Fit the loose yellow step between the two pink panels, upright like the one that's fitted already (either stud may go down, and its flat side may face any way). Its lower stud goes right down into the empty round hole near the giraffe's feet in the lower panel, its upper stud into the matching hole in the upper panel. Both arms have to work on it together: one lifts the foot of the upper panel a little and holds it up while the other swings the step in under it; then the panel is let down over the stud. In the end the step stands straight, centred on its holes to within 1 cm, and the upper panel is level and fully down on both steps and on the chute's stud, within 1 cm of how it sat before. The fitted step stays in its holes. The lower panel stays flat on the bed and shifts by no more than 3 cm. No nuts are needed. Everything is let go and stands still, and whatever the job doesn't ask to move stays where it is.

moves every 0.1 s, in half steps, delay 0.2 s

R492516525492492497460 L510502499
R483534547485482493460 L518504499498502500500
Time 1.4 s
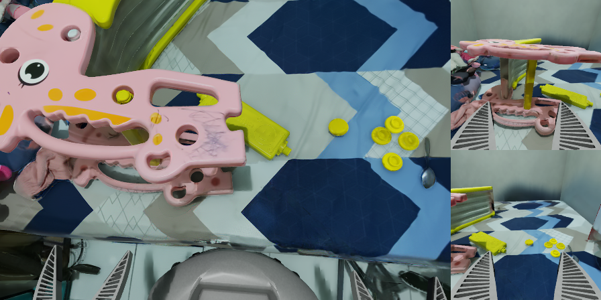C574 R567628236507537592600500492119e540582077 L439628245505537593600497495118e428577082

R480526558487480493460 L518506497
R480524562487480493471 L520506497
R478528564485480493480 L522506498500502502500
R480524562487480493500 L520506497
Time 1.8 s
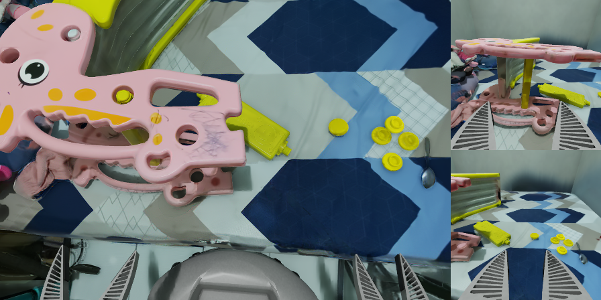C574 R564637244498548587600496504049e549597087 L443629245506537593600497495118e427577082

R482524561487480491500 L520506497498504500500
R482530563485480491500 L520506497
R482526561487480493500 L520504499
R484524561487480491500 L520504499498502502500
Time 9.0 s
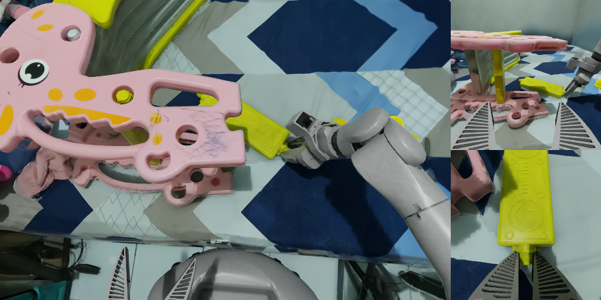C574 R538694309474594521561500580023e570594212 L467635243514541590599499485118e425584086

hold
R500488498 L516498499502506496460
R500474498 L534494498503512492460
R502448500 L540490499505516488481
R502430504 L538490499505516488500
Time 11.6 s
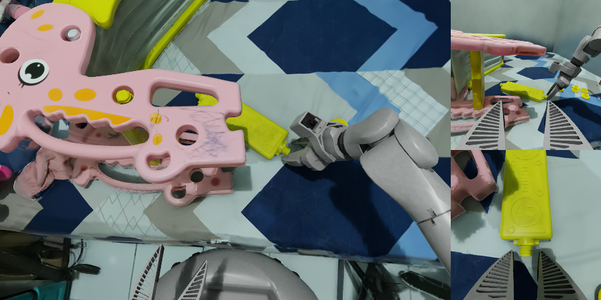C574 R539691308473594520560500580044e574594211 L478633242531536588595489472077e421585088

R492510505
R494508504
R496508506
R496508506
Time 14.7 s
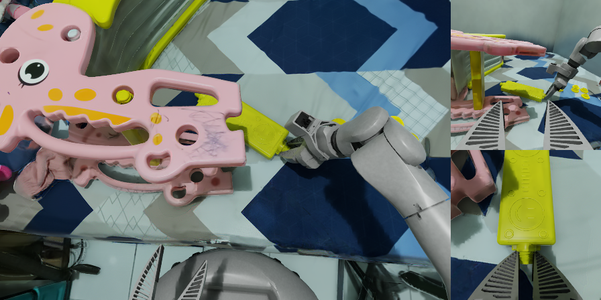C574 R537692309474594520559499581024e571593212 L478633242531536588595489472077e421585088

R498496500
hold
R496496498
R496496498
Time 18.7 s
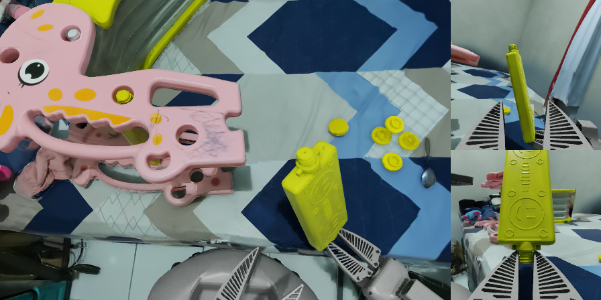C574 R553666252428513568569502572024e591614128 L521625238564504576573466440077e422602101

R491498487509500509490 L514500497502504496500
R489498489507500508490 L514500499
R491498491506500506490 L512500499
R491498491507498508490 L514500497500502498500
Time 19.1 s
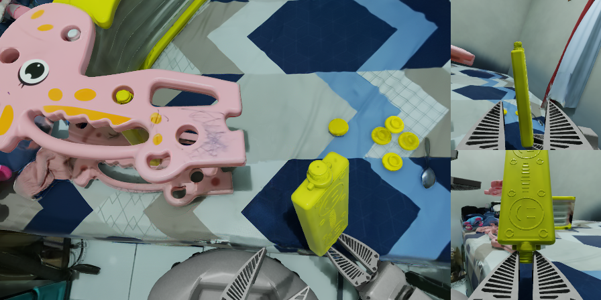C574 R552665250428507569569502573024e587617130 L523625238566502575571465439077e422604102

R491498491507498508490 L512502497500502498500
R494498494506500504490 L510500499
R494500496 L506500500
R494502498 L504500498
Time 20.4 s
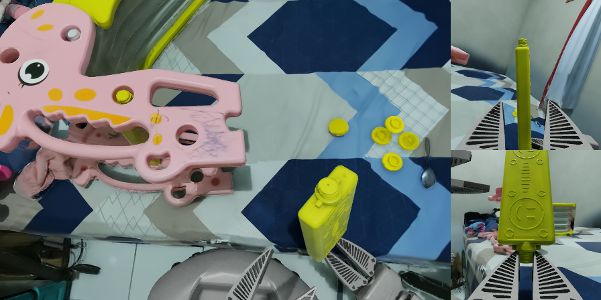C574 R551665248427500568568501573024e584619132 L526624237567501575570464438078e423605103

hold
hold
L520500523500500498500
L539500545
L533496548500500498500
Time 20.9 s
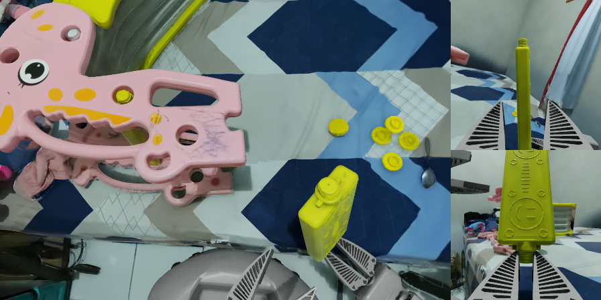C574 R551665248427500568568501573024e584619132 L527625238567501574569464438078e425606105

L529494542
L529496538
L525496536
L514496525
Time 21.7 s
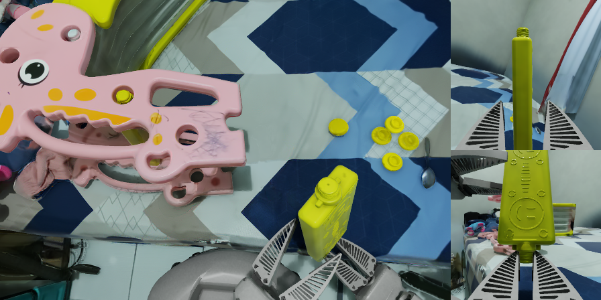C574 R551665248427500568568501573024e584619132 L538625250567501574569463438078e433615115

L507498514
L507498512
L507498510
L507498510
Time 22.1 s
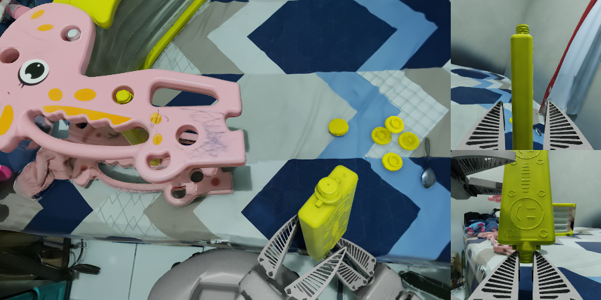C574 R551665248427500568568501573024e584619132 L540624253567500574569463438078e434617118

L505500510
L503500508
L500498504
hold
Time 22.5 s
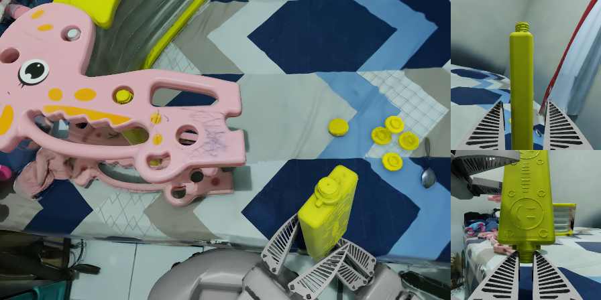C574 R551665248427500568568501573024e584619132 L541625254567500574569463438078e435618119

hold
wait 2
L500498502500500498460
L500500502498500498460
L500500500498500500460
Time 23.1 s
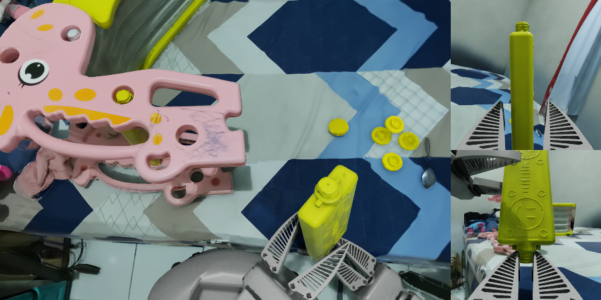C574 R551665248427500568568501573024e584619132 L541624254567501574569463438051e435618119

L500500500500500500460
L500500498500500500460
L500500498500500500460
hold
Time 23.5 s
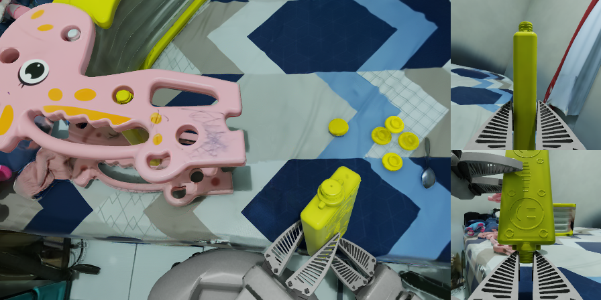C574 R551665248427500568568501573024e584619132 L541624255567501574569463438043e436618119

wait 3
R500502500500500500540
R500502500500500500540
R498500500500500500540
R498498500500500502526
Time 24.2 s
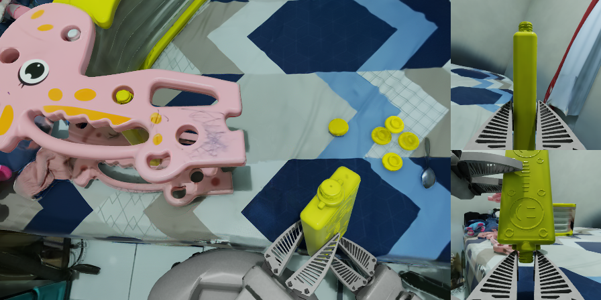C574 R551665248427500568568501573056e584619132 L541624254567501574569462438043e436618119

R498500500500500500516
R498502500500500500507
hold
hold
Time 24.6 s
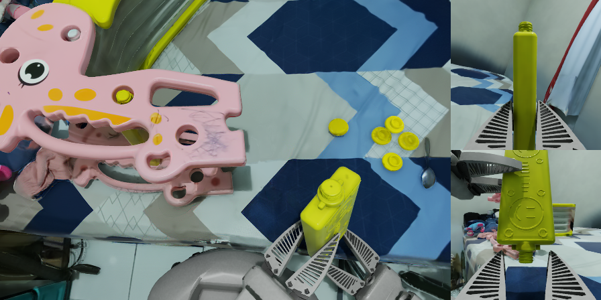C574 R551665248427500568568501573080e584619132 L541624254567501574569462438043e436618119

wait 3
R523504478
R545508459502498498500
R559512454504500496500
R538508475
R505484508513502489500e520490499 L481502493508496505490
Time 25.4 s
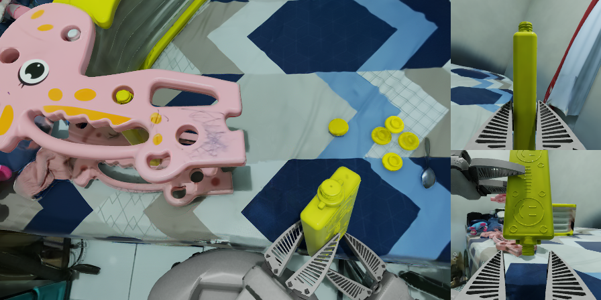C574 R557666240426500567567500574080e585618132 L541624254567501574569462438043e435617119

R484462525525500480500e526486496 L463506487519492513490
R478450534532498474500 L453510485523490516490
R470450536532498476500 L453510483521492517490
R471446540530500476500 L451510483521492517490
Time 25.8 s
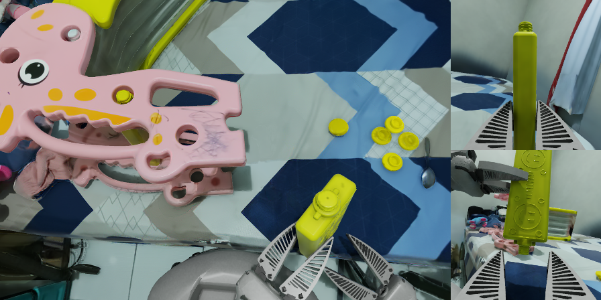C574 R553661244425500566565478573080e587617133 L534625252563497577575477438043e431616117

R471446542530500476500 L449512485523490516490
R468448536531500478500 L441518488523490516490
R469448538531500478500 L433520491521492517490
R471448538531500480500 L431522495519492515490
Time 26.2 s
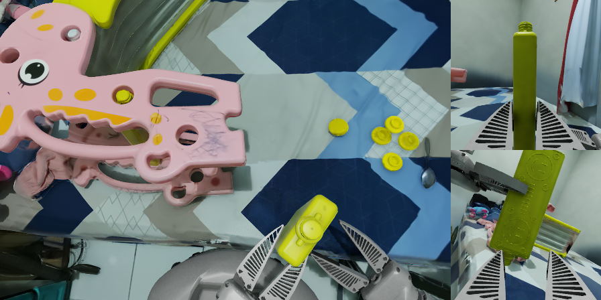C574 R547653250424499565558454567080e588618134 L525627250559492580580493440043e426614115

R470450536529500480500e473516514 L432524499519494513490
R480462527519500487500 L450518499513496509490
R478464528519502489500 L450516503513496509490
R474462530523502482500 L438518506515494511490
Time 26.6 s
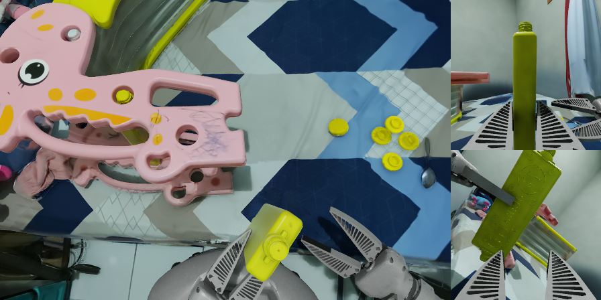C574 R540645256423498564550435558080e584620137 L512632249557488581582507444043e420612115

R478462526519500489500 L448516508511496507490
R476464526519500489500 L450516507511496507490
R470458528525500482500 L437518510515494509490
R476460524521500487500 L448516508513496507490
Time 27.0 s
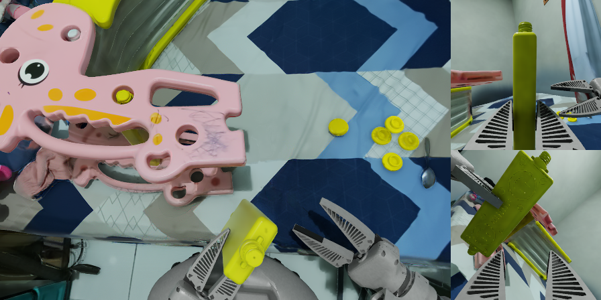C574 R535640260423498563541422548080e580622139 L501636249555484582583517447043e416612118

R471460522521500487500 L448516508511496507490
R466456524523500482500e487506509 L437518510513494509490
R471458522519500489500e494502506 L449514510511496507490
R472462524521502485500 L476504506506498504490
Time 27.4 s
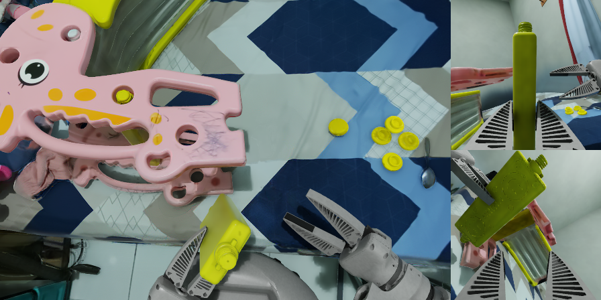C574 R527633265422498562530411535080e576623142 L490640250553481583584526452043e413613121

R458458527527500478500 L492498505
R475460522519500489500 L496496504
R476458524519500489500 L496494504
R462456527527500480500e495502516 L496494504
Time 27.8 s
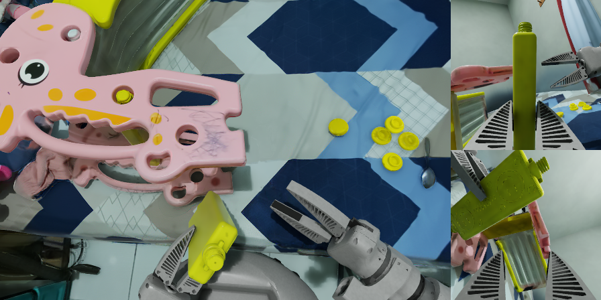C574 R520627269421499561517404521080e573624145 L487641251553480582584528453043e412613123

R473458520521500489500e507498508 L496496504
R471470522515500491500 L496496502
R458472533519500485500
R462464529517500489500
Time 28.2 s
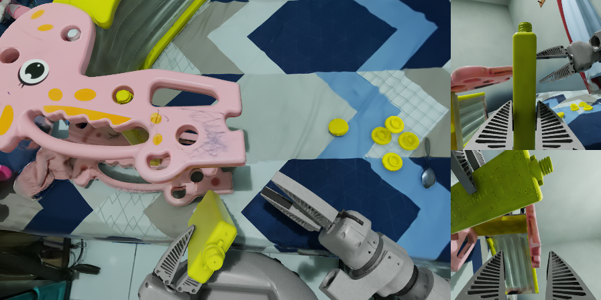C574 R512622273420500560506400508080e571625149 L487641251553480583584528454043e412613123

R464472533510502495500
R460486535e489502521
R462488533504502500500e491500521
R484492523
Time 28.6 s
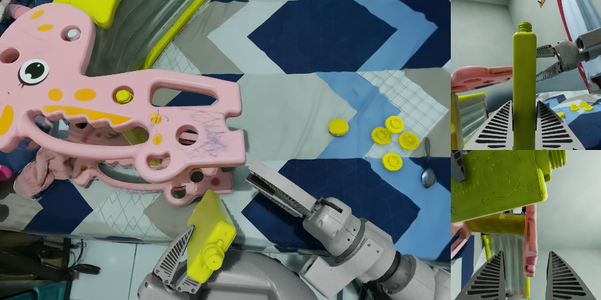C574 R504618278420499560502400502080e568625152 L487641251553480583584528454043e412613123

R487492519
R483496519
R483496519
R489496517
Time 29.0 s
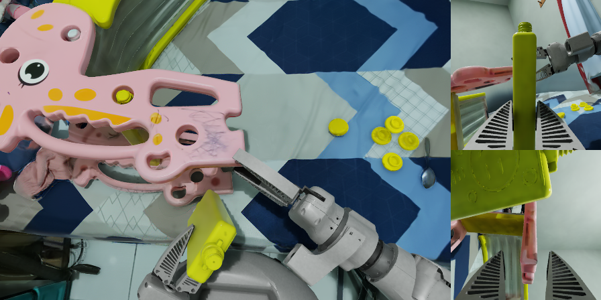C574 R499618282420499560502400500080e566626155 L487641251553480583584528454043e412613123

R491498515
R493498513
R495498510
R495500510
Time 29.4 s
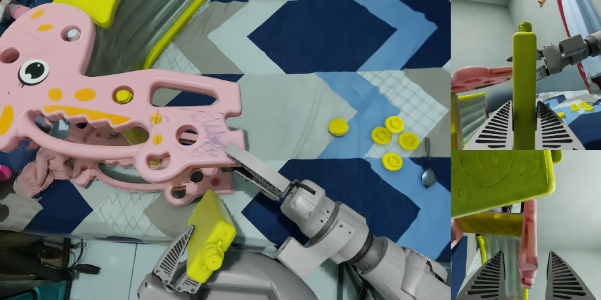C574 R497617284420498560502400500080e564626157 L487641251553480583584528454043e412613123

R493500511
R495500510
R499500508
R502500506
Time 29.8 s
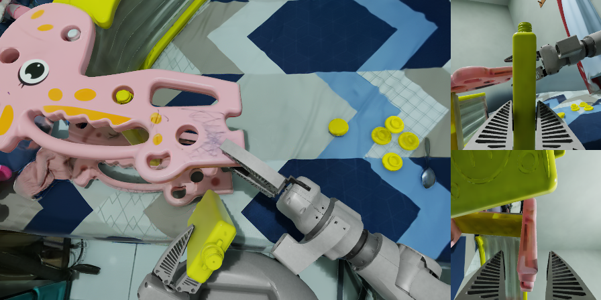C574 R495617285420498560502400500080e563626158 L487641251553480583584528454043e412613123

R502500504
R502500504
R502500504
R502500504
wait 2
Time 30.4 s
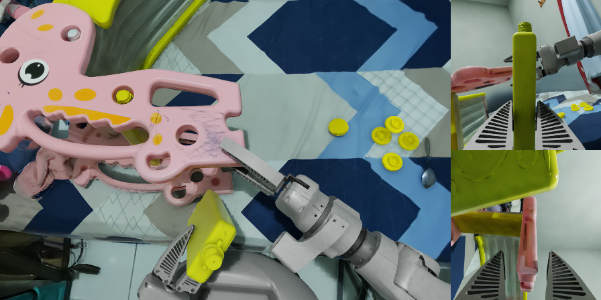C574 R495617286420498561502400500080e563626158 L487641251553480583584528454043e412613123

hold
R500502500500500500460
R500502500500500500460
R500500500500500500460
R500498500500500500460
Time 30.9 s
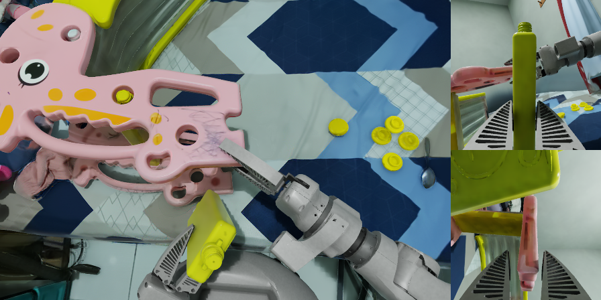C574 R495617286421499561502400500043e563626158 L487641251553480583584528454043e412613123

R500498500500500500460
R500498500500500500460
hold
hold
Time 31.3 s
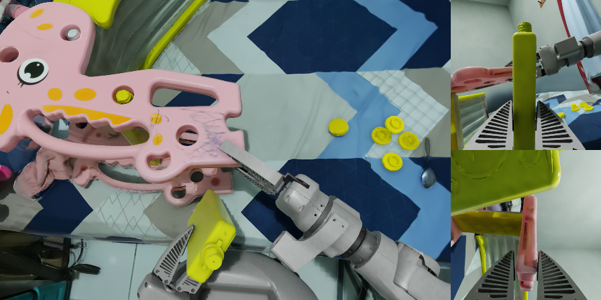C574 R495617286421499561502400500043e563625159 L487641251553480583584528454043e412613123

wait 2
R500484500498500498490
R500468500496500494490
R500456500493500492490 L494504526
R498452502493500492490 L490506553502502500490
R498458504495500492490 L490510563
R498466504498500494490 L494508555
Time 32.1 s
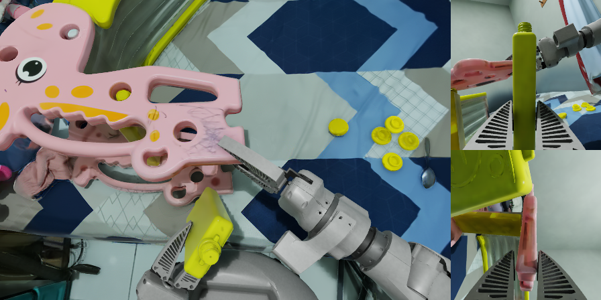C574 R495610286421506561497400506043e564625160 L485641256552479583584528454043e412614127

R500478502498500496490 L496504536
R500488502 L498506530
R500494500 L500510528
L500508526
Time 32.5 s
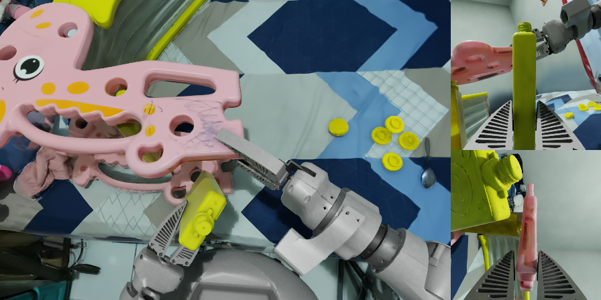C574 R495606287421509560494400508043e565625162 L482642265553478582584529454043e411617135

L501506518
L501506514
L501508512
L503506512
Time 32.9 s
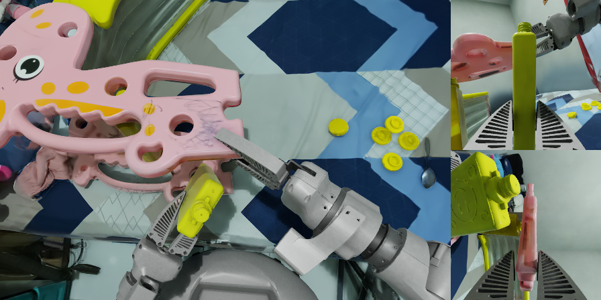C574 R495606287421510560494400508043e565625162 L481643269553478582584529454043e411618139

L503504510
L503504510
L503506510
L503506508
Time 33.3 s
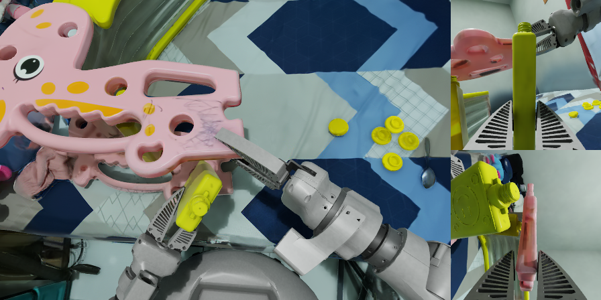C574 R495606287421510560494400508043e565625162 L481643271553478582584529454043e411618140

L504504504
L506502500
L506502500
L506502500
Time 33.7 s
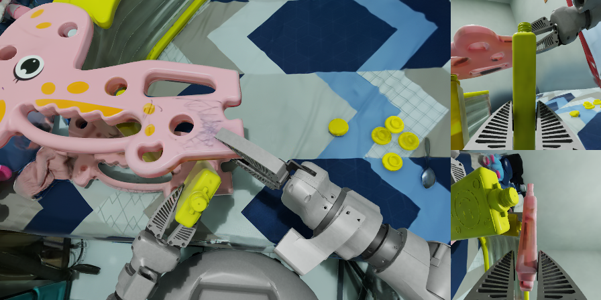C574 R495606287421510560494400508043e565625162 L481644272553479582584529454043e410619142

L506502500
hold
hold
hold
hold
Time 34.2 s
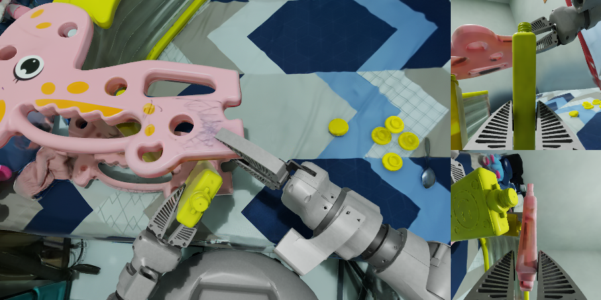C574 R495606287421509560494400508043e565625162 L481644272553479582584529453043e411619142

L500512500502498502490
L500522498
L497522508496498500490
L495520518490498499490
L493512537478498496490
L491504543472500494490
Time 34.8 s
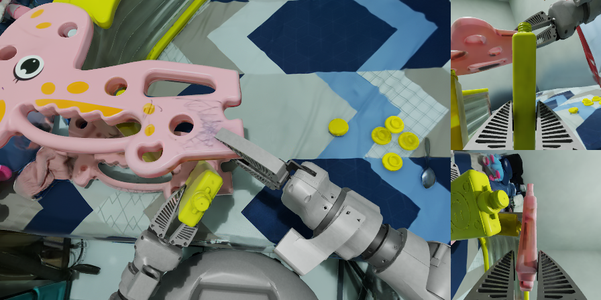C574 R495606287421509560494400508043e565625162 L480648274552481583584528454043e411619143

L496502526480500497490
L493504521482500497490
L492506523480500497490
L492506523484500499490
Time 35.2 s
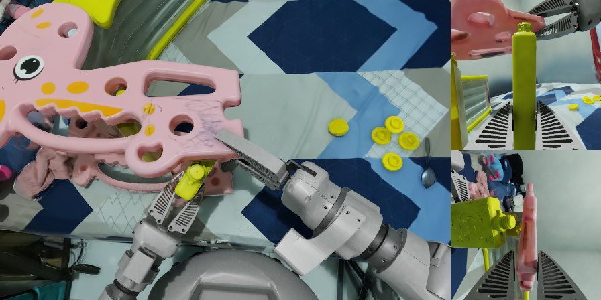C574 R495606287421509560494400508043e565625162 L479648281551493586585516450043e408617141

L495504512490500499490
L495502510492498499490
L495502512492498499490
L495504512492500499490
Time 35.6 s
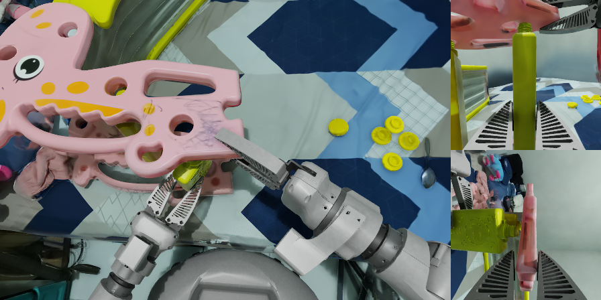C574 R495606287421509560494400508043e565625162 L479649285551500586585511449043e406616140

L495504510492500501490
L495502510492500501490
L495502510492498499490
L495502510492498499490
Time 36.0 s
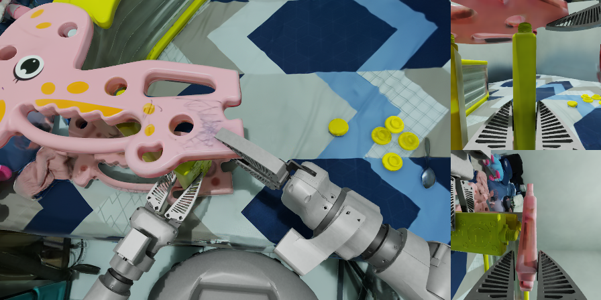C574 R495606287421509560494400508043e565625162 L478649287551504586586506449043e405616140

L494504506
L496504502
L496504500
L496504500
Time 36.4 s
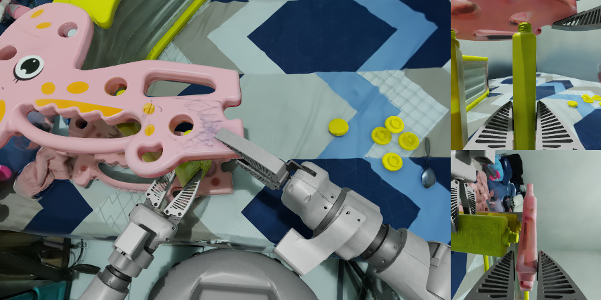C574 R495606287421509560494400508043e565625162 L478649288551506586586504449043e405615140

L496504500
L496504500
L496504500
L496504500
L498502500
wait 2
R500506500 L498502500
R502512500502500502490 L498502502
R502522500504500504490
R502526498504500506490
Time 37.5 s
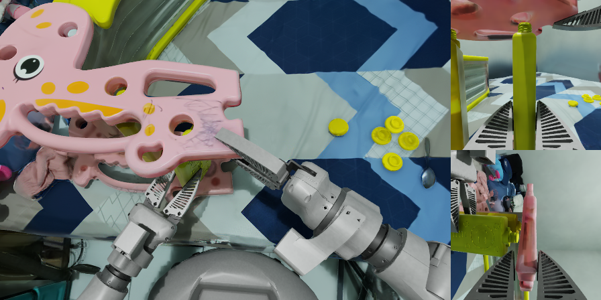C574 R495607287421508561495400506043e565625161 L478649288551506586586505449043e405615140

R502528498504500506490
R502526498504500504490
R502516498
R502514498502498502490
